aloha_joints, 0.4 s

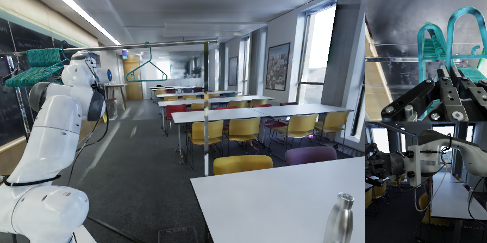R joints 32 32 36 -60 71 120 2, 295 762 686, -54 84 -1, 1 1 100, 8. Camera -33 -526 670, 72 65 -25, 66 -75 -4
[0.563, 0.566, 0.620, -1.053, 1.236, 2.094, 0.042, 0.09]

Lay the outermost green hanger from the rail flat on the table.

[0.368, 0.180, 0.675, -1.548, 1.487, 2.098, -0.104, 0.00]
